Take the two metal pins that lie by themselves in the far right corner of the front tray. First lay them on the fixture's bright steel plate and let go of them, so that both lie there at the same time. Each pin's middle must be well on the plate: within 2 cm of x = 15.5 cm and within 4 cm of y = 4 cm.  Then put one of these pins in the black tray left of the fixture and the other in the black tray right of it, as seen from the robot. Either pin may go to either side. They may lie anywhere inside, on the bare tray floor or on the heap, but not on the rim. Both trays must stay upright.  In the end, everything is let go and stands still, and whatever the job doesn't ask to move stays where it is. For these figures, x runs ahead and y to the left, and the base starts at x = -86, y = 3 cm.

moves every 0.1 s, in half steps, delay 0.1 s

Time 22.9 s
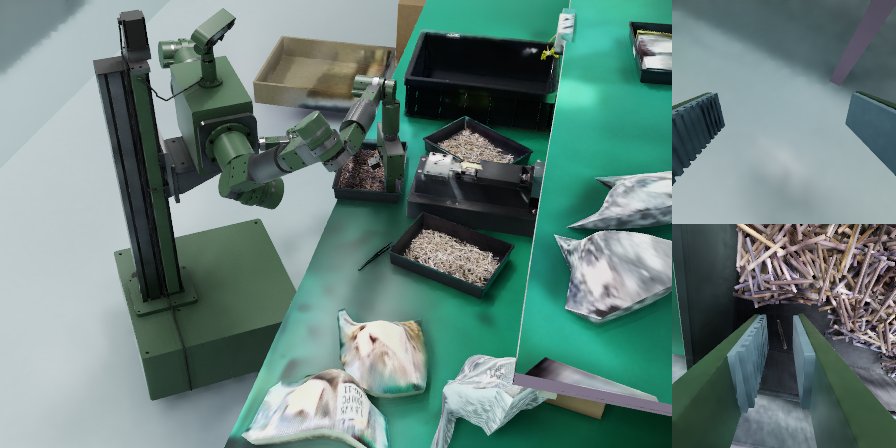C539 R534820684503600501484499599018e498740608 L515948892570567526534500406086e383900851 E455530

hold
hold
hold
R500508500500498500494
R499518503501494502494
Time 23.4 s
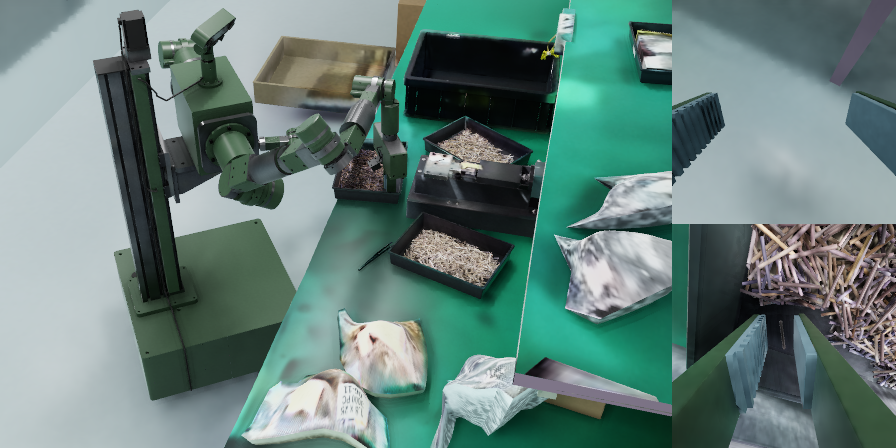C539 R534820684504600501477500597017e498741607 L515948892570567526534500406086e383900851 E455530

R499520503
R501518502
R500508500500500500486
R500502500500502500486
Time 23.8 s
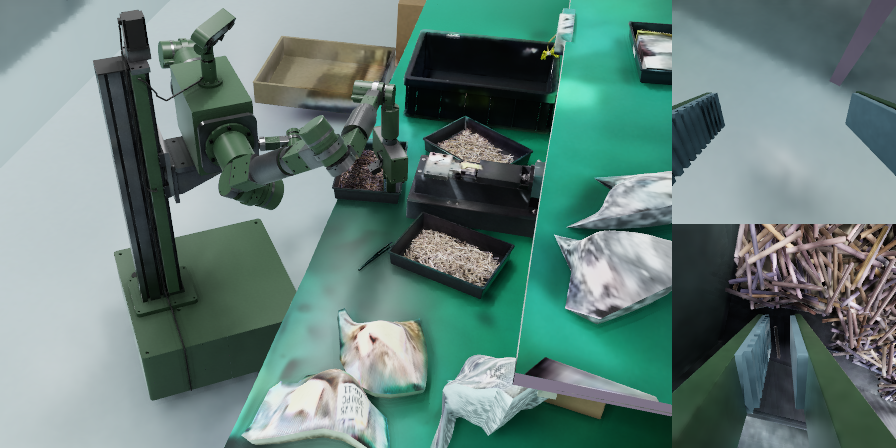C539 R534823685503600502474499597007e500742607 L515948892570567526534500406086e383900851 E455530

hold
hold
hold
R500486500
R500474500
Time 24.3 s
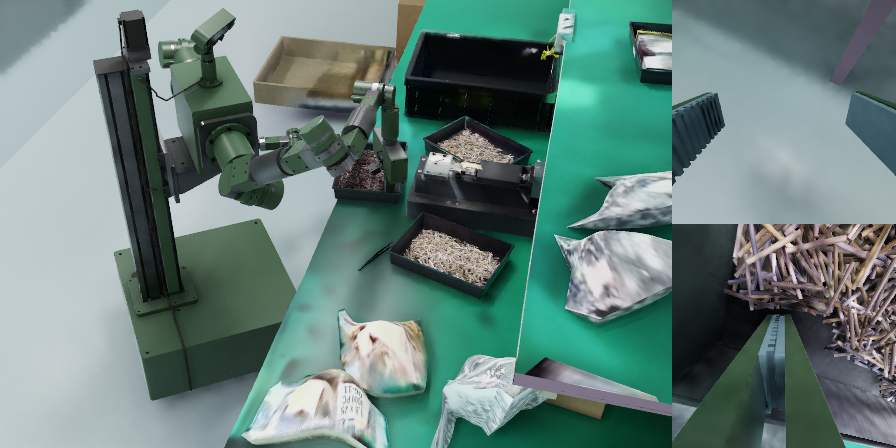C539 R534823684503600502475499597001e499742607 L515948892570567526534500406086e383900851 E455530

R500444500
R500416500
R504406498499498498500
R507406497500496500500
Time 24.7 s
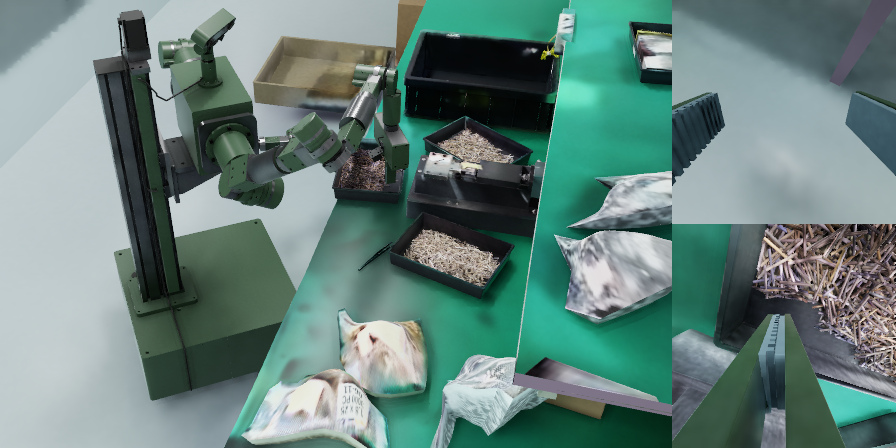C539 R535810684503600502475499597001e497739608 L515948892570567526534500406086e383900851 E455530

R515418493500496500500
R521430488500496500500
R530446484500496500500
R537460481500496500500
